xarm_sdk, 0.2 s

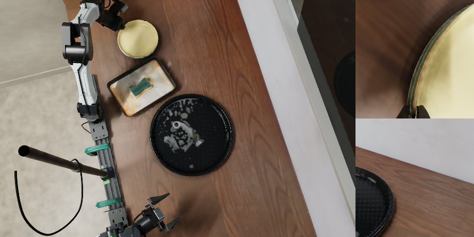R 236 -192 191, 95 31 -5, 31 -93 19, 90. L 208 635 38, 49 -2 -87, 56 -75 34, 5. Camera 266 -142 1458, 5 20 -98, 97 -26 0
right.set_servo_cartesian([236.1, -192.2, 191.3, 105.2, -78.8, 93.0])
right.set_gripper_position(837)
left.set_servo_cartesian([208.4, 634.6, 38.0, 159.0, -20.8, 44.5])
left.set_gripper_position(47)

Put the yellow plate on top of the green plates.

right.set_servo_cartesian([250.9, -151.0, 187.4, 142.0, -76.8, 56.1])
right.set_gripper_position(703)
left.set_servo_cartesian([208.5, 635.6, 40.4, 159.0, -20.9, 44.4])
left.set_gripper_position(277)
